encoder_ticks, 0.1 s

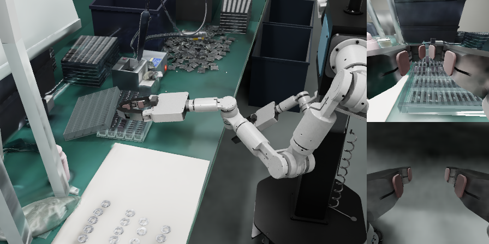R joints 77 -105 105 58 -59 8 -144, 410 -438 -418, 74 0 -67, 0 -100 0, 101. L joints -107 -92 142 -83 62 56 -76, 853 202 117, 98 3 -18, 3 -100 -3, 21. Torso joints 189. Base. Camera 300 1678 1165, 16 -80 -58, -98 -19 0
2928,856,3246,2702,1377,2134,413,101,831,996,3664,1105,2753,2680,1181,21,189,0,0,2048

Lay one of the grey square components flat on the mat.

2928,856,3246,2702,1377,2134,413,101,829,995,3664,1100,2748,2684,1188,20,189,0,0,2048
